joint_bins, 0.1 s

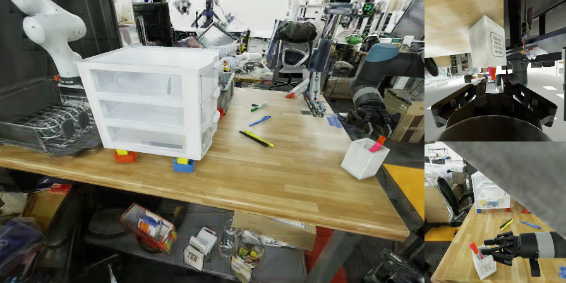R joints -218 -44 84 -49 -84 5, 396 -105 136, -71 68 -15, -70 -71 8, 34. Camera 126 536 423, 76 -35 -55, -41 -91 1

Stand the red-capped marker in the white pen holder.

128 132 112 140 128 128 181
